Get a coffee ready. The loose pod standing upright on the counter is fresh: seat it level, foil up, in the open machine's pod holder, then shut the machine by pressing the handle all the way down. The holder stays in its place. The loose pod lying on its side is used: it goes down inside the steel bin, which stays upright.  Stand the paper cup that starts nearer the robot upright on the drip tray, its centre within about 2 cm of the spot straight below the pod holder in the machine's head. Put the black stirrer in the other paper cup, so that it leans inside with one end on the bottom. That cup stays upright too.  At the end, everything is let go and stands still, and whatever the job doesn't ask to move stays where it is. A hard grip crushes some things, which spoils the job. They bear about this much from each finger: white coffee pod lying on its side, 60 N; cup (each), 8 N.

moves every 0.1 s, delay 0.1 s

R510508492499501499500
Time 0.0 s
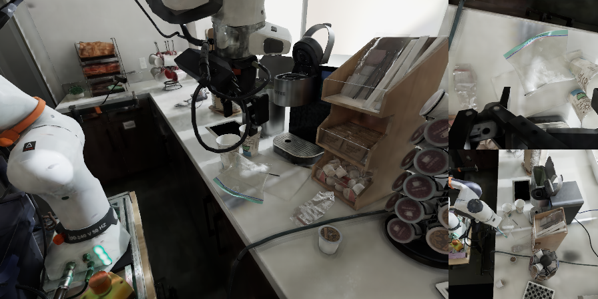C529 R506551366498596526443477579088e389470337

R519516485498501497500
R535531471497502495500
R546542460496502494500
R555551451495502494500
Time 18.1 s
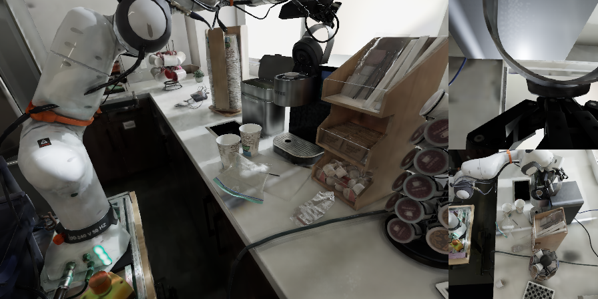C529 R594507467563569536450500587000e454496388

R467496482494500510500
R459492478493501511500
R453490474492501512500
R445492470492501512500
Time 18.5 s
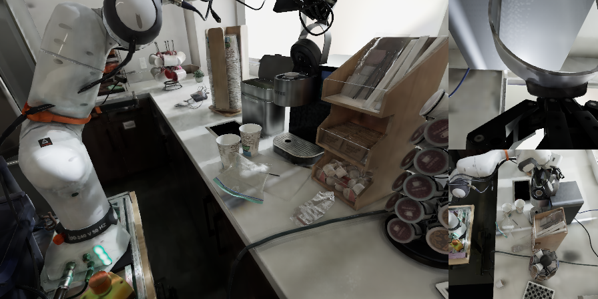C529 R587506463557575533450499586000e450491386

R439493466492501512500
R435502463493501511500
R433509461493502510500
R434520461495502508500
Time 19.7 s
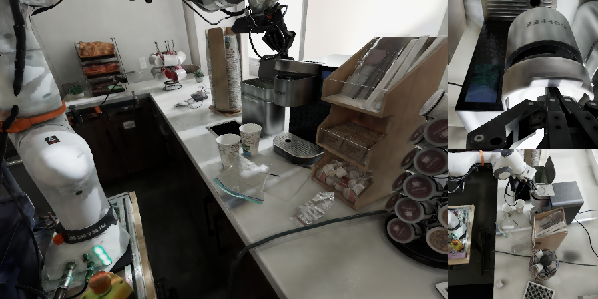C529 R549528442541588525449500586000e421470364

R491513497501502497500
R494505498500502497500
R494504499
R495504499
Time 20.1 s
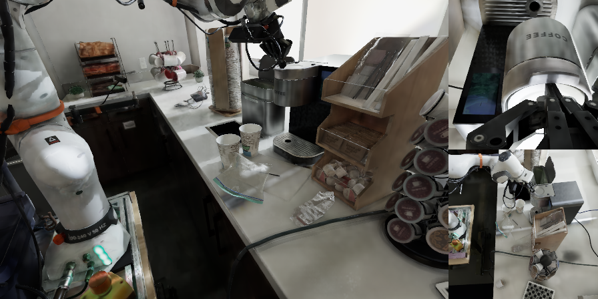C529 R548532441542587526449499586000e419469362

R495504499
R495504499
R495504499
R495504499
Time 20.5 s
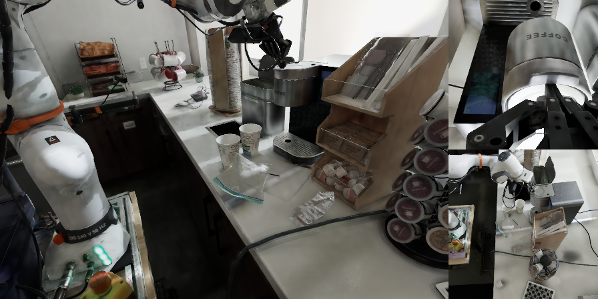C529 R547532441543586525449500586000e419469362

R496504499
R496504499
R496504499
R496504499
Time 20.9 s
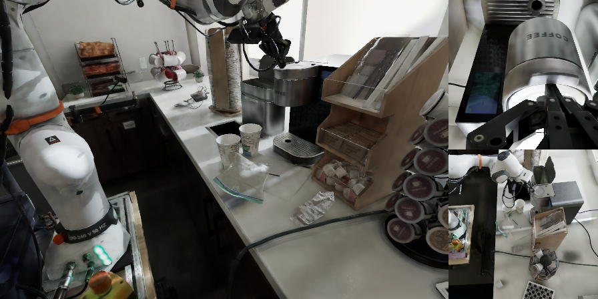C529 R547532441545586524450501587000e419469361

R496504499
R496504499
R491491497
R486478494
R482466487500501502500
R478455479500502503500
R481456458501506503540
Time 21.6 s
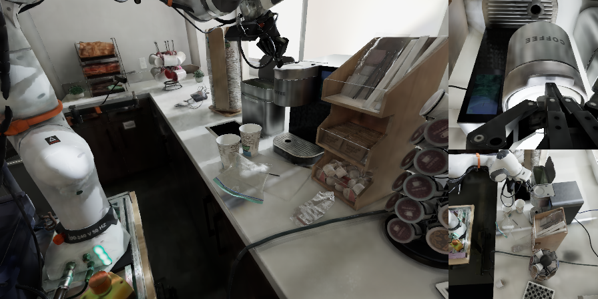C529 R544529439543587523451501587000e417468359

R484461441502510503540
R489478422502514505540
R493492411502516506540
R495505408502517506540
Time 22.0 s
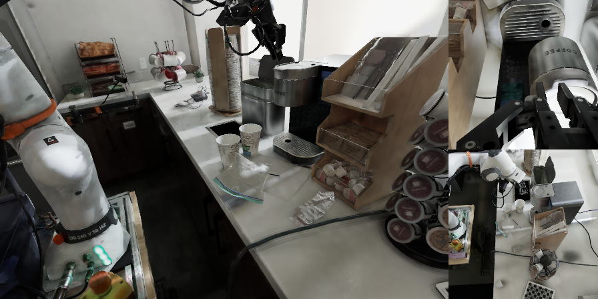C529 R540522422540590520460498592025e410467351

R497512410502518506540
R498518413502518507535
R499521415502518507526
R501523417502518507517
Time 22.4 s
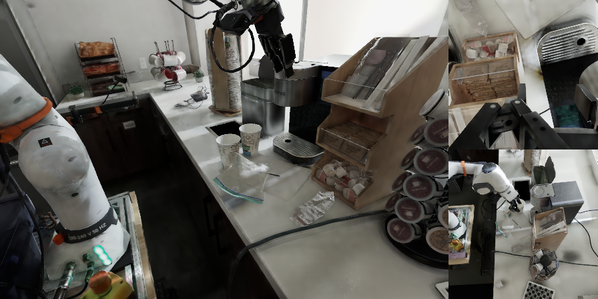C529 R539530395535593513479494598062e404467344

R503524418501519506508
R504525418501519506500
R506526419501519506500
R508528419501519506500
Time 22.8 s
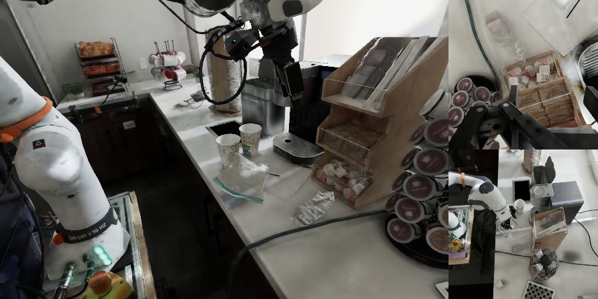C529 R538542369528596508499492600075e403468342

R512530420501519506500
R515532421501519506500
R518534422501519506500
R521535422502519506500
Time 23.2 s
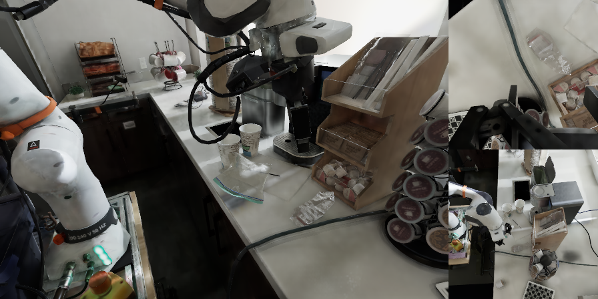C529 R536555345520598503519493598075e406468342

R524535421501519505500
R528535419500518505500
R529535417500518505500
R531535415499517505500
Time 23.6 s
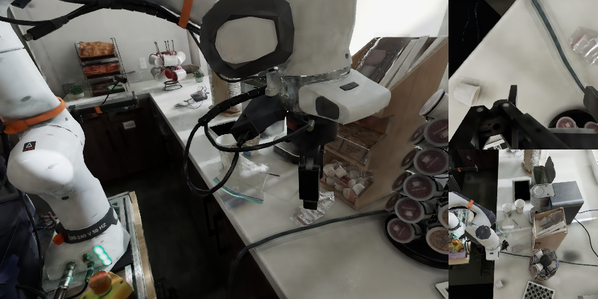C529 R536570323511599503540493591075e418469345

R531536413498516505500
R531535413498515505500
R530533415498514506500
R528525428499511505500
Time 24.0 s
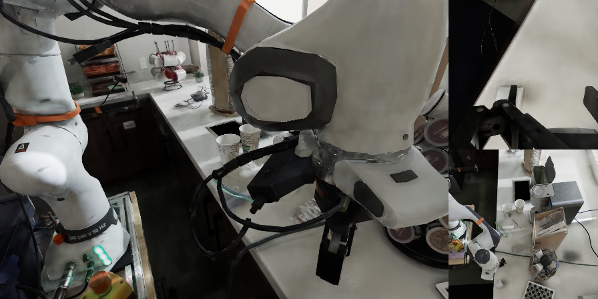C529 R538584299504600502558496581075e436474349

R527517440499508504500
R527506461500503501500
R525497478
R524491490
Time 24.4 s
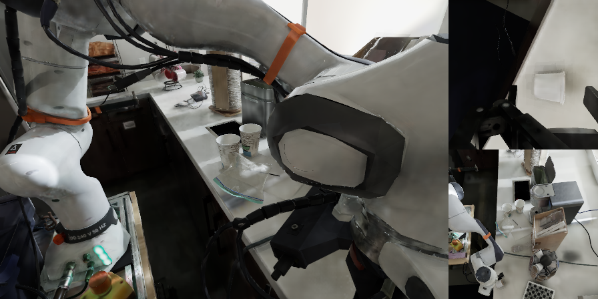C529 R539593283498600500567502575075e450482349

R522488495501498497500
R520487495501498497500
R519487495501498497500
R517489494501498497500
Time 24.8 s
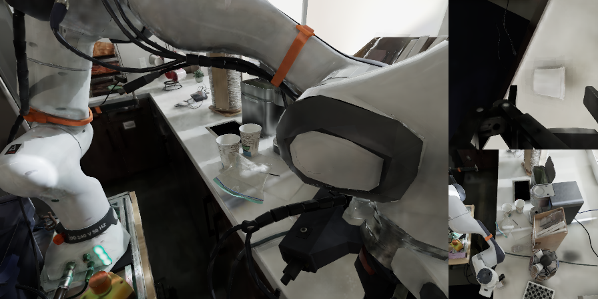C529 R541592283498600500567501575075e452484349

R513492494
R509495496
R504498498
hold
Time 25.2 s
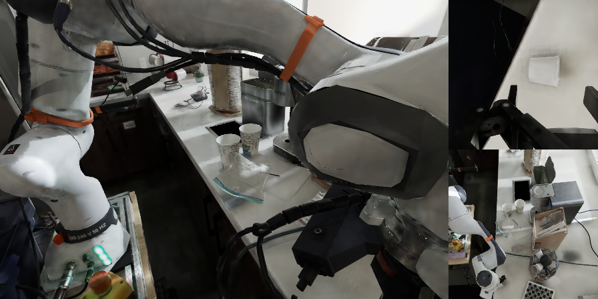C529 R545590281500600501566499576075e454485348

hold
hold
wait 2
R498514501500499500495
R497529502500498500495
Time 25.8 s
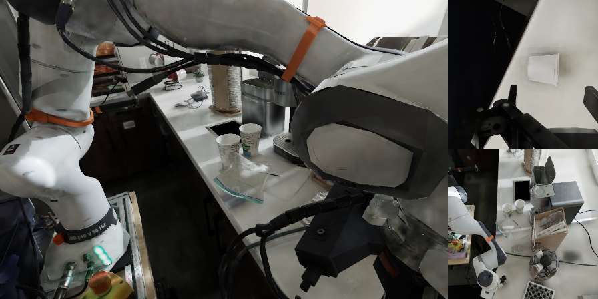C529 R545590281500600501565499576074e454486348

R497539502499498500494
R498544500
R499542499
R500538498
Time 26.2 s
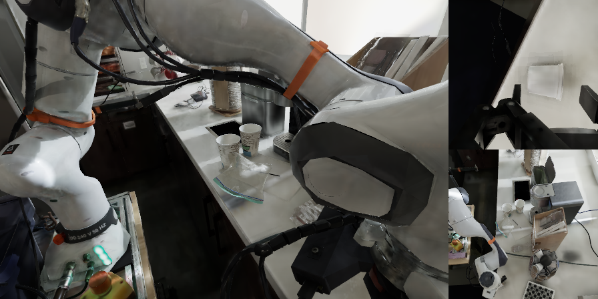C529 R544600283499600502564499577067e457488348

R500524497
R500513497
R501504497
R501500498
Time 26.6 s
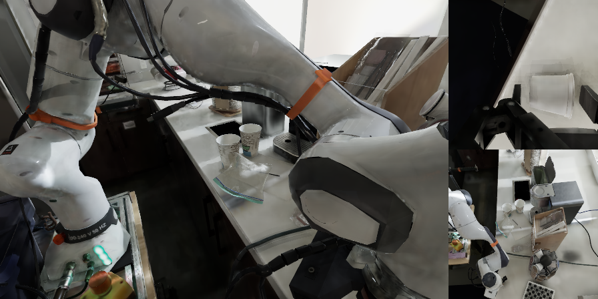C529 R544608283498600501564500577067e460491348

R501499498
R501499498
hold
hold
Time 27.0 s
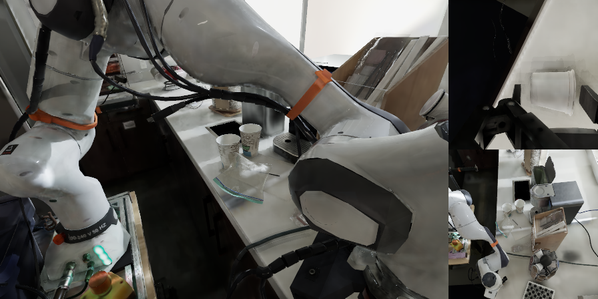C529 R544608282499600500564501577067e460491348

R498499502
R498498503
R499498502
R499498502
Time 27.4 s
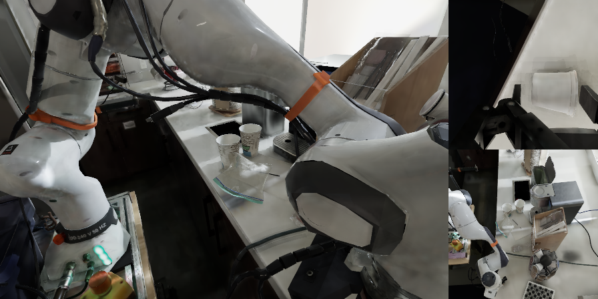C529 R544608282500600500564500577067e460491348

hold
hold
hold
hold
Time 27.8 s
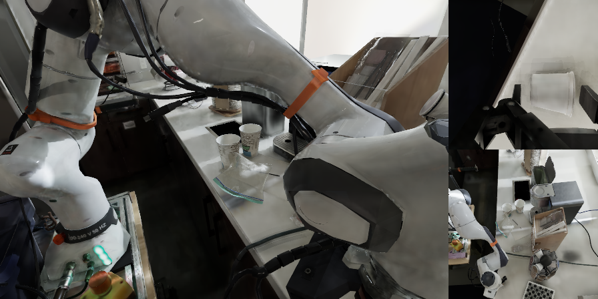C529 R544608282500600500564500577067e459490348

hold
R501500499500499500460
R501500499500499500460
R501500499500500500461
R501500499500500500470
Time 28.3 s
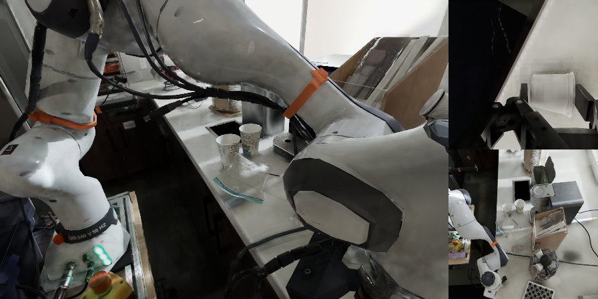C529 R544608282500600500563500577050e459490348

R500500499500500500479
R501500499500500500479
R501500499500500500479
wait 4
R501486500
R501471500
R498453512
R493438524500498501490
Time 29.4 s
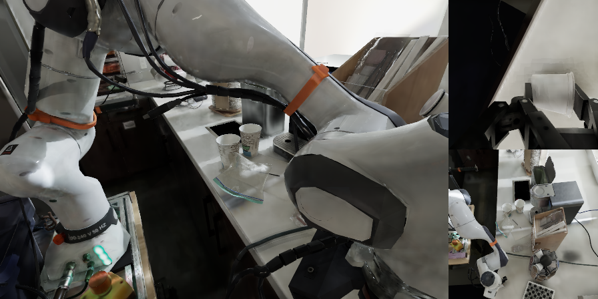C529 R545605282502600500563499578045e458489348

R487435548500497502490
R482438569501496501490
R476449586501495501490
R471459594501495501490
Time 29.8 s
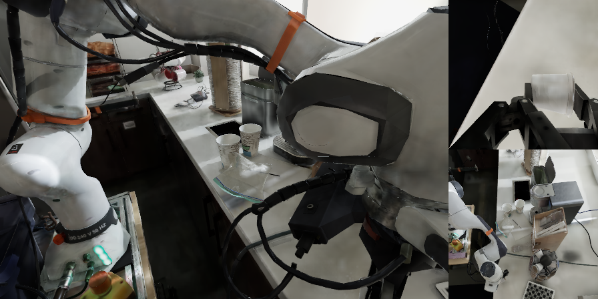C529 R547586293504600499559498581045e447481350

R468467596502494501490
R467472595502493500490
R467475594502492500490
R468477593501492500490
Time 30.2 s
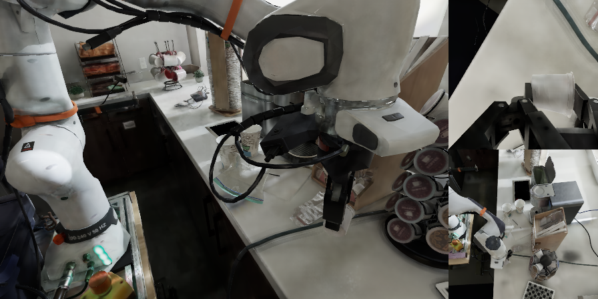C529 R543575321505600500551497586045e430472351

R469478593501491499490
R470480592500491499490
R471481590500490499490
R472482588500490499490
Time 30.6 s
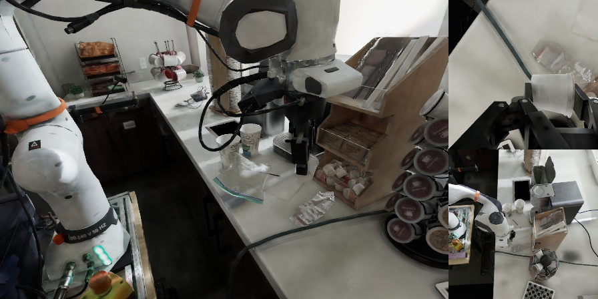C529 R537567350509600502541494591045e417468349

R473483587499489500490
R474483585499489500490
R476484585498488499490
R479484584498488499490
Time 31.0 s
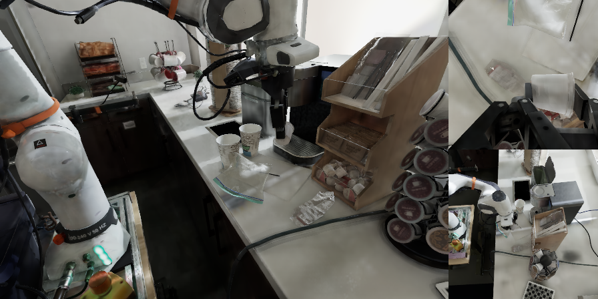C529 R532560379512599505527491596045e411467348

R481484584498487499490
R485483584497487498490
R490483584497486498490
R493484585497486498490
